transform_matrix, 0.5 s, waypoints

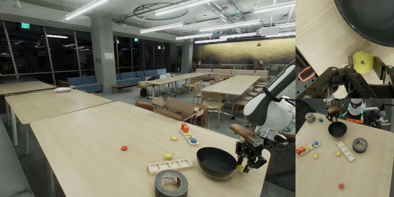R 277 -133 32, 17 23 -96, 80 -59 0, 36. Camera 189 554 508, 69 -68 -26, -71 -71 -1
matrix: 0.568 0.804 0.174 0.277 0.771 -0.594 0.229 -0.133 0.288 0.004 -0.958 0.032; gripper: 0.036

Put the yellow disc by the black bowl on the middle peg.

matrix: 0.452 0.879 0.148 0.291 0.836 -0.476 0.271 -0.153 0.309 0.001 -0.951 0.107; gripper: 0.020
